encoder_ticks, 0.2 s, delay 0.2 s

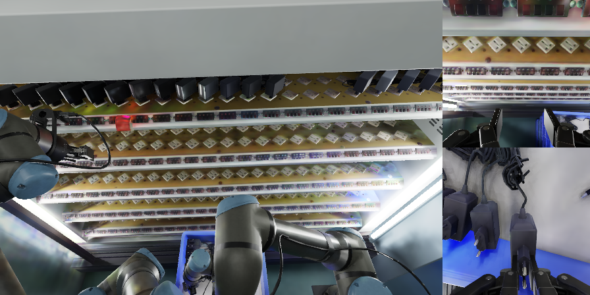R joints -4 -150 -113 9 95 160, 149 185 -244, -7 25 -97, -96 -28 0, 14. L joints -46 -55 -109 -86 72 40, 378 448 412, 47 -2 -88, 1 -100 2, 54. Camera -81 10 948, 67 0 -74, -3 -100 -2
2006,341,758,2153,3126,3873,14,1526,1423,804,1071,2865,2504,54

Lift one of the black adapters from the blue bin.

2005,385,730,2138,3126,3872,0,1526,1423,804,1071,2865,2504,55
